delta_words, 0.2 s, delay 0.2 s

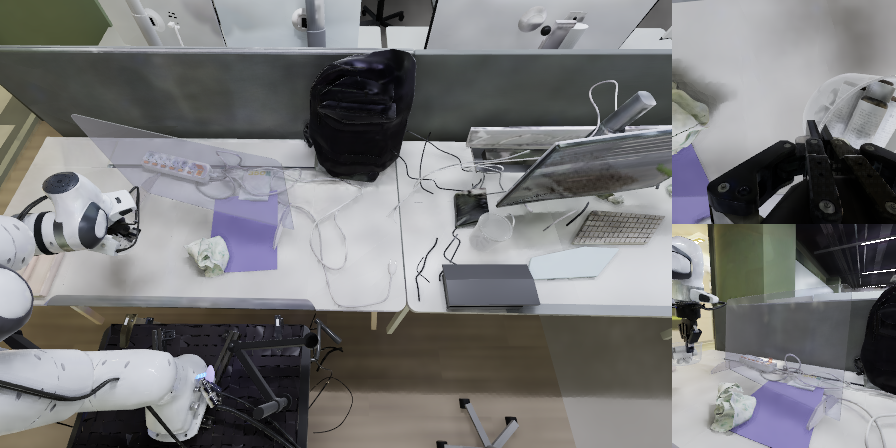R -673 917 406, -16 99 3, -97 -16 16, 5. Camera 1106, -1 90 44, 100 1 0

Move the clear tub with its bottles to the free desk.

R left 67 down 10 near 6 ccw 4 close 4
